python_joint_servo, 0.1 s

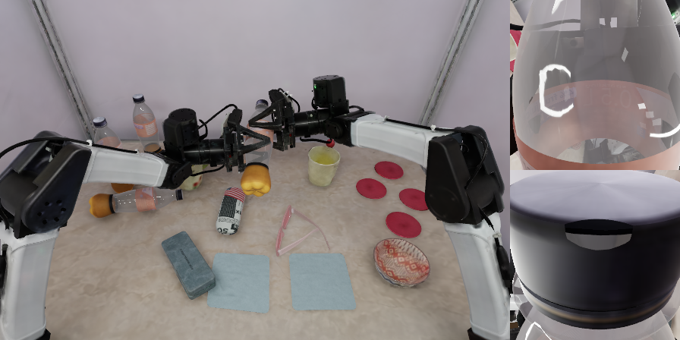R joints 28 129 111 0 -63 51, 447 4 250, -3 99 -15, 38 -13 -92, 61. L joints -33 121 81 41 52 -67, 401 -13 232, 10 -100 1, -39 -3 92, 60. Camera -170 3 654, 76 0 -65, 0 -100 0
right.servo_j([0.485, 2.255, 1.930, 0.007, -1.092, 0.898])
right.gripper.move(0.061)
left.servo_j([-0.569, 2.109, 1.411, 0.713, 0.906, -1.170])
left.gripper.move(0.060)

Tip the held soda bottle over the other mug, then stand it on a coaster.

right.servo_j([0.485, 2.250, 1.933, 0.012, -1.101, 0.899])
right.gripper.move(0.033)
left.servo_j([-0.567, 2.112, 1.411, 0.699, 0.916, -1.173])
left.gripper.move(0.095)
